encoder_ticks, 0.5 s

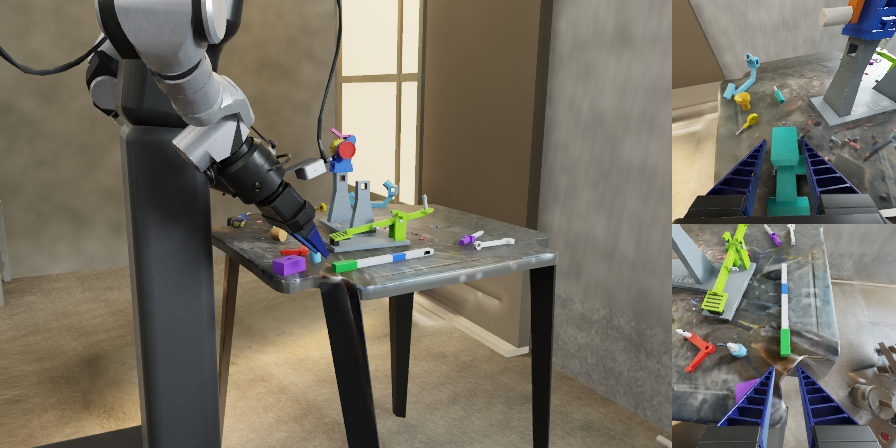R joints 21 -56 56 -124 48 46 -6, 169 -217 46, 69 11 -72, 17 -99 1, 32. L joints 22 24 -9 -83 -22 -24 55, 305 271 35, 90 -28 -35, -30 -95 -2, 50. Camera -218 -1180 325, 39 90 -22, 92 -40 0
2291,1415,2681,635,2597,2569,1981,32,2298,2322,1945,1104,1798,1775,2674,50

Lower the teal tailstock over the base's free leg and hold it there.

2291,1415,2681,635,2597,2569,1981,33,2297,2319,1945,1107,1799,1775,2678,0
